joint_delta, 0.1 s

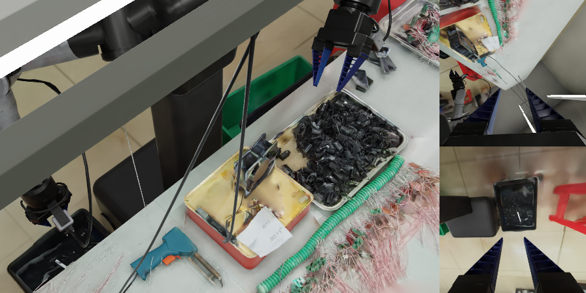R joints 43 -54 17 -82 102 -24 60, -106 -469 -129, 4 7 -100, -4 -100 -7, 47. L joints -54 59 -8 -133 91 76 -64, 343 21 416, 34 -70 -63, 88 0 47, 58. Camera 717 -630 1227, -42 40 -82, 69 72 0

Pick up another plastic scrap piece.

R607426442375435500487501 L500500500500500500500501
